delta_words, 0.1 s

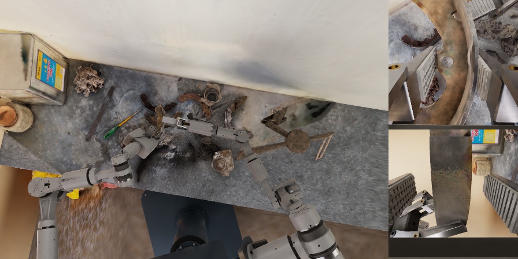R -127 1169 155, -98 0 20, 0 100 0, 70. L -166 1171 110, 21 92 35, 79 5 -61, 35. Camera 1488, -1 99 10, 100 1 0

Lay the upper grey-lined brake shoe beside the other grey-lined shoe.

R right 12 near 3 tipaway 0 open 8 L right 5 up 3 tipright 1 close 35
